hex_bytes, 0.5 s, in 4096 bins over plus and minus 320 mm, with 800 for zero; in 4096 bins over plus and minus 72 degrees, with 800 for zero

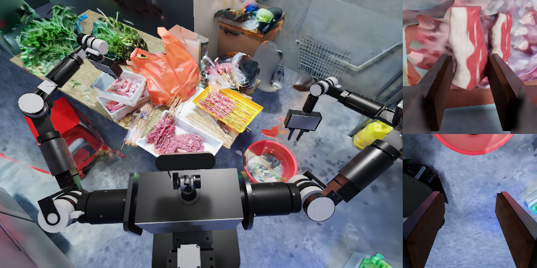R 474 956 542, -4 97 -26, 99 0 -13, 36. L -463 852 863, 11 97 22, 90 0 -44, 24. Camera 1048, 0 86 51, 100 0 0

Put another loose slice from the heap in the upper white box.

80080080080080080082D7EC8028C0809796802BC2
